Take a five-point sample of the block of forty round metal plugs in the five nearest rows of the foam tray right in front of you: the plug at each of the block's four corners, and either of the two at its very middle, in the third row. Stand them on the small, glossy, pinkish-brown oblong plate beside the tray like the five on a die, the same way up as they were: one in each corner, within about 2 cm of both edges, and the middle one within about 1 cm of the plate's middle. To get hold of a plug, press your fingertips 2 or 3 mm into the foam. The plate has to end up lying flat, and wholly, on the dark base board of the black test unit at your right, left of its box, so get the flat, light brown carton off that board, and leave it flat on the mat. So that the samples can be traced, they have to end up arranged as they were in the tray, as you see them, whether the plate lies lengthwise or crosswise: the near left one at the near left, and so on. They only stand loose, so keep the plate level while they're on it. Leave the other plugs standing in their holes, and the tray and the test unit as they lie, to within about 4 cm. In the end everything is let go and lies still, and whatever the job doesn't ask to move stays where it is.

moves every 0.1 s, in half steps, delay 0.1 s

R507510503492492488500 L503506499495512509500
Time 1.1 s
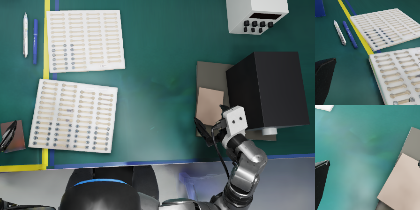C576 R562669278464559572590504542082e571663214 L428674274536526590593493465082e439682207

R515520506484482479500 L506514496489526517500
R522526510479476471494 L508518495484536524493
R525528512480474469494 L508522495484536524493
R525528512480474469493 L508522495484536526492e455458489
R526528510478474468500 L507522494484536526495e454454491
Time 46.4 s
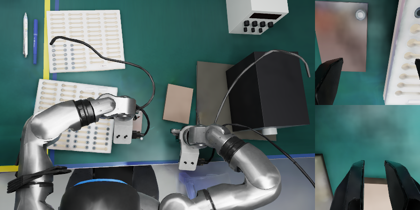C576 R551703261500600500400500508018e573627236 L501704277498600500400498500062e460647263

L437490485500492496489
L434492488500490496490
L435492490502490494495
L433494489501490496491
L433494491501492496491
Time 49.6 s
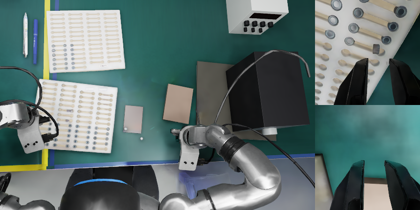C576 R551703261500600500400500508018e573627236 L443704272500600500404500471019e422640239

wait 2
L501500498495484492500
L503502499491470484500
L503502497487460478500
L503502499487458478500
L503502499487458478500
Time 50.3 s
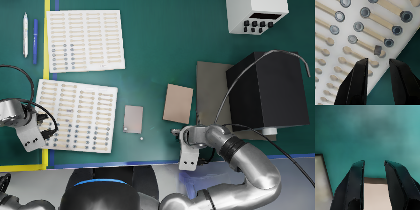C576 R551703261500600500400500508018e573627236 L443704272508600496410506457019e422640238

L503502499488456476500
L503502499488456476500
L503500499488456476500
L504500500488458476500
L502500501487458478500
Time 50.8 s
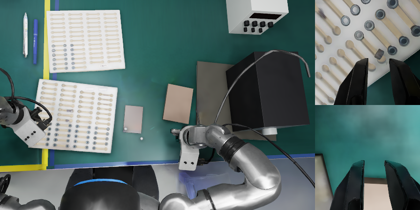C576 R551703261500600500400500508018e573627236 L443704272526596492429514431019e421641237

L504500501487456478500
L502500501487456478500
L502502501488456476500
L502500501488456476500
L501500503488456476500
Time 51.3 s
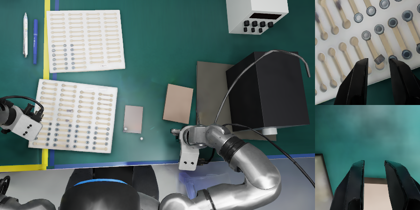C576 R551703261500600500400500508018e573627236 L444705272543590494455516412019e421642236

L501498503487456478500
L500500504487456478500
L499498504487456478500
L499500504488456476500
L499500504490456477500
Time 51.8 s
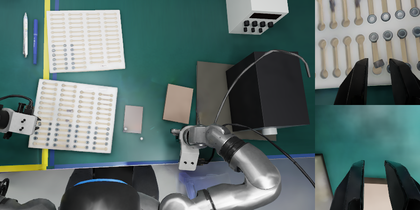C576 R551703261500600500400500508018e573627236 L444705272557582501486512402019e420644233

L499500504489456479500
L499498504487456478500
L501498503487458478500e495508481
L501500503488458476500e495510479
L500494506493472485500
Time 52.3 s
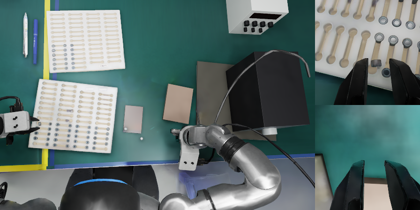C576 R551703261500600500400500508018e573627236 L443707271568572514520500402019e419645230

L501488513501486492500
L500494506501494498500
hold
hold
hold
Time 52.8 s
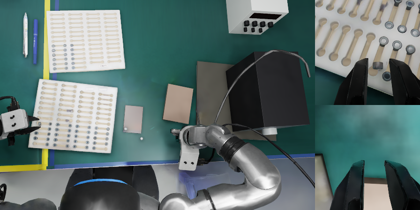C576 R551703261500600500400500508018e573627236 L444705272569570519526500403019e418645229

hold
hold
hold
L500508500
L502514501
L503516499
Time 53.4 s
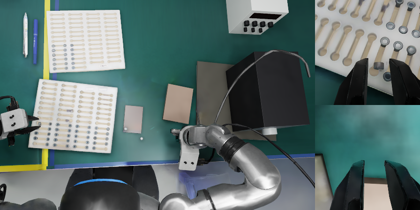C576 R551703261500600500400500508018e573627236 L444705273569570519527500404019e419645229

L501516498
L499516497
L499516497
L499514497
L499512497
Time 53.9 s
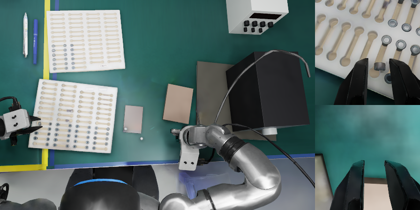C576 R551703261500600500400500508018e573627236 L444708273569569520528500404019e419647230

L499510497
L499506497
L500506496
L500504496
L500504496
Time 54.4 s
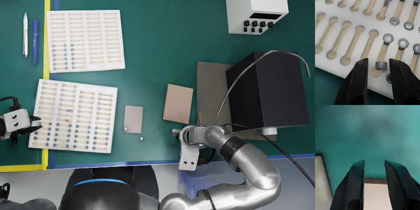C576 R551703261500600500400500508018e573627236 L444709273569569520528500404019e419648230

L500504496
hold
hold
hold
hold
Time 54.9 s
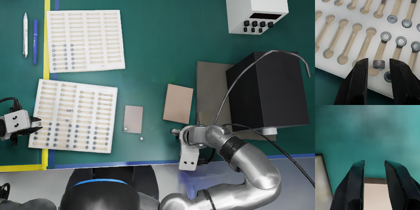C576 R551703261500600500400500508018e573627236 L444709272569570519527500404019e419648230

L500500500500500500480
L500500500500500500480
L500500500500500500492
L500500500500500500492
L500500500500500500492
L500494500
L500488500
L500474500
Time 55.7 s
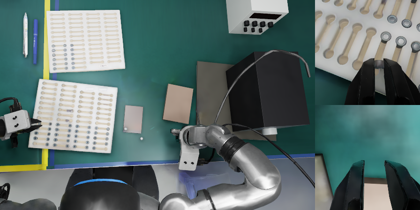C576 R551703261500600500400500508018e573627236 L444709272569570519527500404008e419648230

L502464501
L503472503
L507484505
L505492504
L505492504
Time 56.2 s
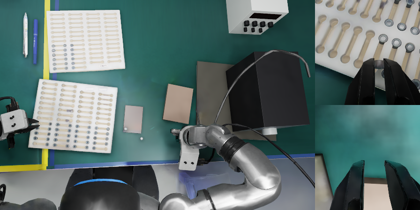C576 R551703261500600500400500508018e573627236 L443706272568571519527500404008e418645229

L504492506
L504492506
L502492505
L501496503
hold
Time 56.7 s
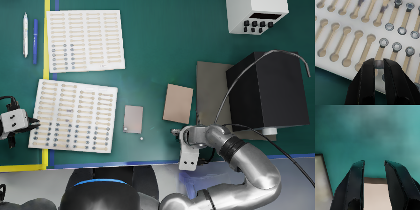C576 R551703261500600500400500508018e573627236 L444705272569570519527500404008e418645229

hold
hold
L524498505501512509492
L546496509501524520492
L562500507499534530492
L561506502498534533492
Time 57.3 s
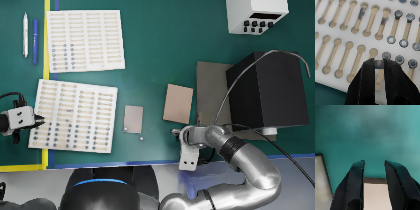C576 R551703261500600500400500508018e573627236 L450703275565575513517503401008e419644231

L563506503498534533492
L561506504500534534492
L560504506500534534492
L559502508502534535492
L557502509502534535492
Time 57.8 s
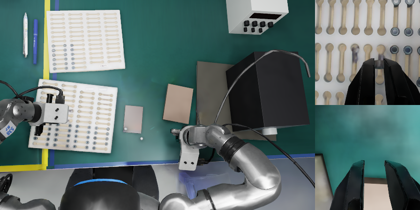C576 R551703261500600500400500508018e573627236 L464703276551586499493503400008e423643239

L552502509502534535492
L548502510504534534492
L544502513506532534492e554512555
L543504512512534530492e553512546
L546500520519534524492
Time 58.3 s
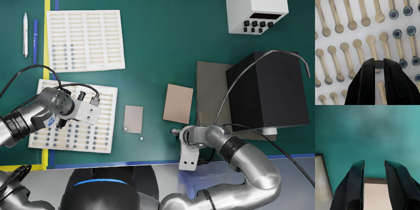C576 R551703261500600500400500508018e573627236 L478703277526596488464499407008e434645253

L545498523524534522492
L545502522524536522492
L541502522524534522492
L541502522524536522492
L541502522524536522492
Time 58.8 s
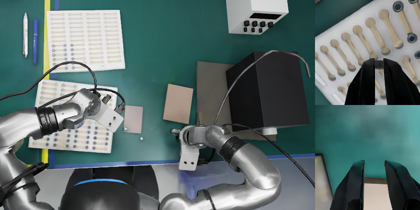C576 R551703261500600500400500508018e573627236 L489704279510599497440504420008e446645260

L541502522526536521492
L542500520524536520492
L543500521524538520492
L545500523524538520492
L545500523526538521492
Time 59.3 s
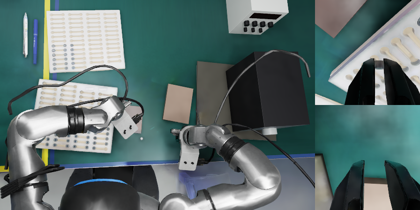C576 R551703261500600500400500508018e573627236 L499705281497599510420504440008e459644264

L542500525524536520492
L539500521523532517492
L531498520518524513492
L523502517515520510492
L520504516514518508492
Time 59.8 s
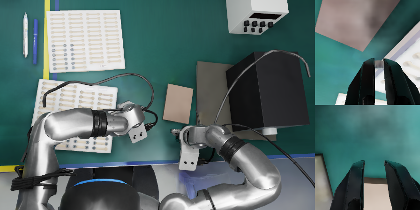C576 R551703261500600500400500508018e573627236 L506706283490597523409500458008e470644264

L518506515513516505492
L518506515514514503492
L517506513512514502492
L517506511512514502492
L515506510510514502492
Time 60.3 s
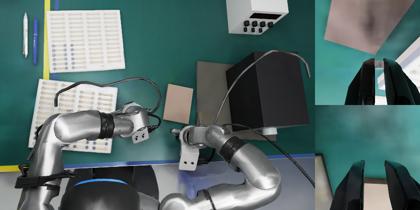C576 R551703261500600500400500508018e573627236 L509708285489595528406499466008e473645263

L512502509508510501492
L507500509506506502492
L506498507506504502492
L506498507506504502492
L504498506506504500492
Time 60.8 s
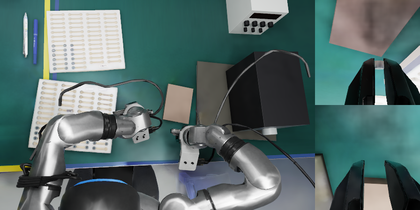C576 R551703261500600500400500508018e573627236 L510709285489595530405499469008e474646263

L504496506504504500492
L502496505
L504498501
hold
hold
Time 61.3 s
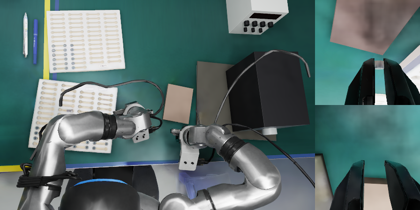C576 R551703261500600500400500508018e573627236 L510709286490594532405500470008e475646262

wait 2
L499506502
L499512502
L499514502
L497516501
L498518499
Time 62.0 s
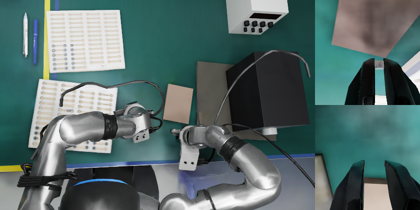C576 R551703261500600500400500508018e573627236 L511710286490594533404500471008e475647262

L496518499
L496516500
L497512501
L498510499
L498508499
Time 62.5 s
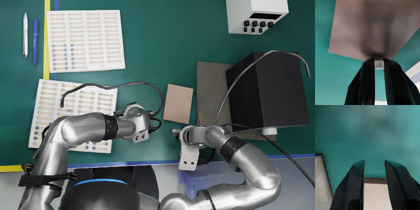C576 R551703261500600500400500508018e573627236 L511713286490594533404500471008e476648262

L496506499
L496504499
L496504499
L496504499
L496504499
L498504499
L498504499
L498502499499498502514
L498502499500498500506
L496504499
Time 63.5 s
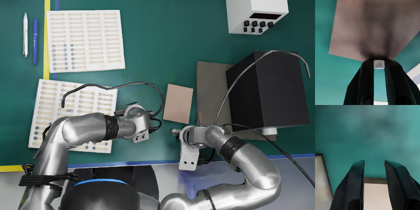C576 R551703261500600500400500508018e573627236 L511713286491594533404501471013e476649262

L493504497
L494502498
L496502499
L496502499
L496502500
L496502499
L496496499
L496490499
L496476499
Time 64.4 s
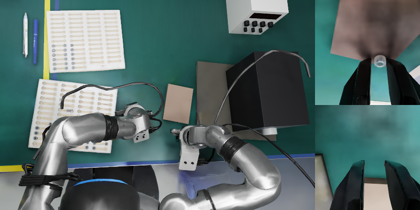C576 R551703261500600500400500508018e573627236 L510713286489594533405500470013e475648262

L503460499
L487446495499502497500
L466440489495502496500
L462450488495502496500
L458468480491504495500
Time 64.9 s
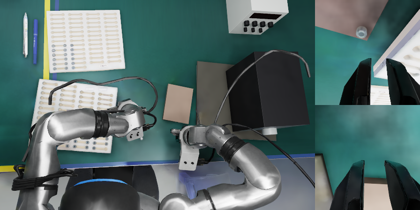C576 R551703261500600500400500508018e573627236 L503704287488594532405499468013e467642264

L445482481491504495500
L437486485490504494500
L438490483490508494500
L438490483490508494500
L437490485491508495500
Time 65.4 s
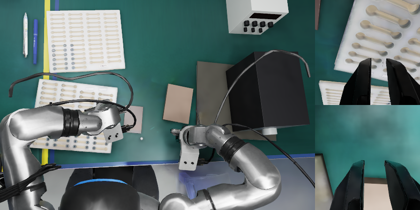C576 R551703261500600500400500508018e573627237 L489702284490596525405498468013e453638263

R477502500 L439490485491508495500e430492471
R455506500 L437490486491508495500e430494465
R441506499 L440488490492508493500
R439506498 L442486490492510493500
R439506498 L438490489491510495500
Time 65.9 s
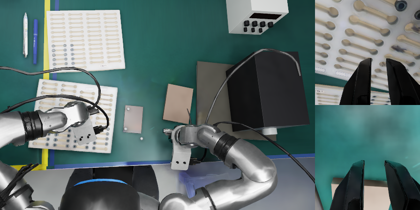C576 R545704261500600500400500507018e572629240 L471701281493598517405499468013e437636255

R439506498 L436490488491508495500
R439504498 L435490492491508495500
R439504498 L432490493491506495500
R441504499 L432492493491506495500
R441512499 L430492493491506495500
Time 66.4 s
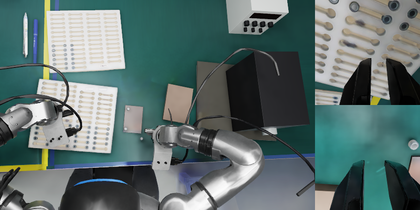C576 R532705261500600500400500507018e567633248 L455700278496599510405499470013e428633246

R443516498 L430490493491506496500
R445518498e470542529 L436490495491504496500
R467512502e481530516 L458492499495504496500e490506486
R483504506 L466492500497504497500e493508491
R495496509 L471490504500504496500
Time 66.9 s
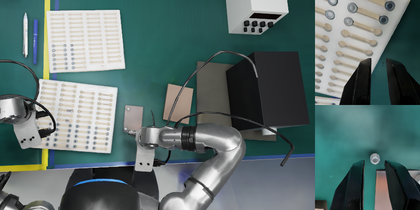C576 R521709260500600499400500509018e561640255 L440700275498600502404499472013e424633241

R495496502 L471488508500502496500
R495496502 L475492503
R495498502 L480492503
R496498500 L486494503500502496500
L488494504
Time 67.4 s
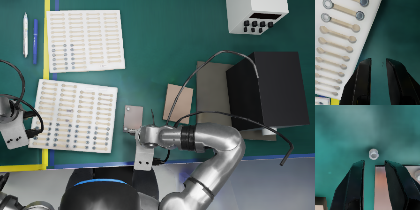C576 R521709261500600500400500509018e561640255 L434699275499600500404499473013e423633240

L488494504
L490494505499500497500
L490494505
L496496505
L501496503
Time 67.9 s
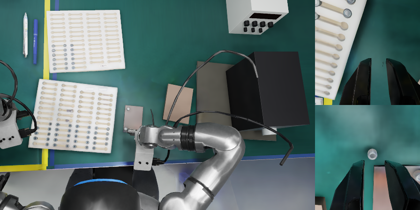C576 R521709261500600500400500508018e561640255 L431698275499600499404499473013e423633240

L505496504
L507496505
L507496505
L507496505
L507496505
L505496504
L505498504
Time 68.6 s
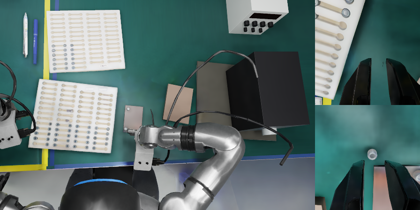C576 R521709261500600500400500508018e561640255 L430698275500600499404499473013e423633240

L503498503
hold
hold
hold
hold
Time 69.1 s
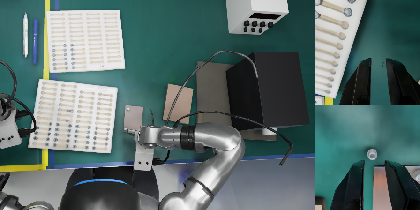C576 R521709261500600500400500508018e561640255 L431698275500600499404500473013e423633240

R502510501
R502518501
R504524501
R504518500
R504516500
R504516500
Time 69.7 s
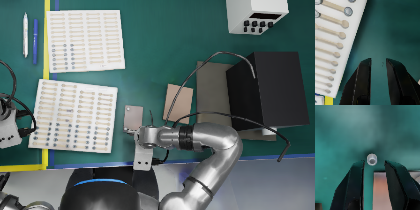C576 R521711260500600500400500508018e560642256 L431698275500600499404500473013e424633240

R504518500
R504516501
R504514501
R504514500
R504510500
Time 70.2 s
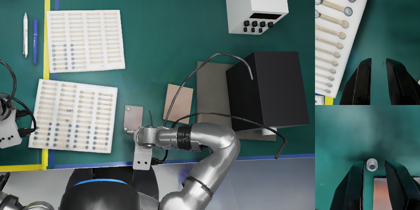C576 R521714261500600500400500508018e560643256 L431698275500600499404500473013e424633240

R504506500
R504506500
R504506500
R504506500
R504506500
R504506500
R505506498
R504504500500500500481
R504504500500500500481
R501506498500500500492
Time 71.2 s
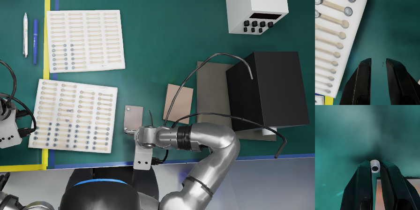C576 R521714261501600500400501508008e560643256 L431698275500600499404500473013e424633240

R501506498500500500492
R501506498500500500492
R498498499
R496488499
R497478501
R497470501
R498476512
R494486517
